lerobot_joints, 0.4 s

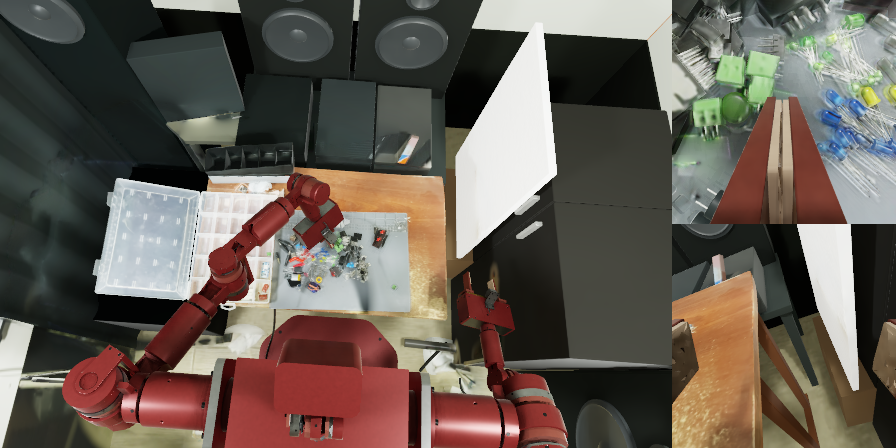R joints 61 -77 -74 -117 39 24 -1, 336 -413 108, 93 0 -37, -12 -94 -32, 74. L joints 18 116 -5 -10 -100 80 101, 439 16 25, -29 -32 -90, -74 67 0, 0. Camera 69 -12 1311, 32 1 -95, 7 -100 1
{"right_j1.pos": 60.6, "right_j2.pos": -76.6, "right_j3.pos": -73.6, "right_j4.pos": -117.2, "right_j5.pos": 38.5, "right_j6.pos": 24.0, "right_j7.pos": -0.6, "right_grip.pos": 100, "left_j1.pos": 18.3, "left_j2.pos": 115.7, "left_j3.pos": -5.1, "left_j4.pos": -10.3, "left_j5.pos": -99.6, "left_j6.pos": 79.6, "left_j7.pos": 100.6, "left_grip.pos": 0}

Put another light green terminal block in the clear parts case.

{"right_j1.pos": 60.6, "right_j2.pos": -76.6, "right_j3.pos": -73.6, "right_j4.pos": -117.2, "right_j5.pos": 38.5, "right_j6.pos": 24.0, "right_j7.pos": -0.6, "right_grip.pos": 100, "left_j1.pos": 17.9, "left_j2.pos": 115.8, "left_j3.pos": -2.1, "left_j4.pos": -9.2, "left_j5.pos": -102.7, "left_j6.pos": 79.5, "left_j7.pos": 101.7, "left_grip.pos": 0}
